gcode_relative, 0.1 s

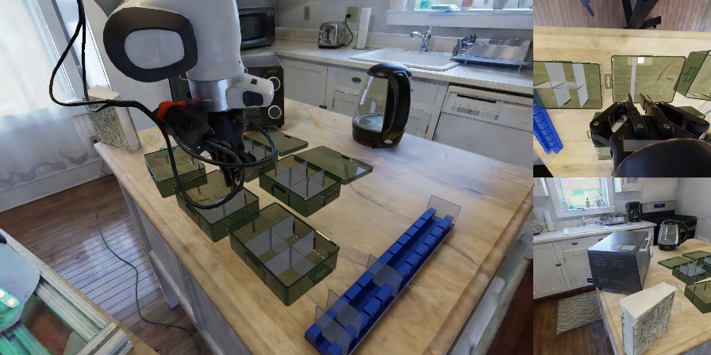R 364 -254 75, 7 1 -100, 30 95 3, 23. Camera 9 -560 384, 71 45 -54, 52 -85 -4

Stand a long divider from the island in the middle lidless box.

G91 G1 X5.9 Y7.9 Z1.7 A-0.1 B-0.2 C1.3 S27.3
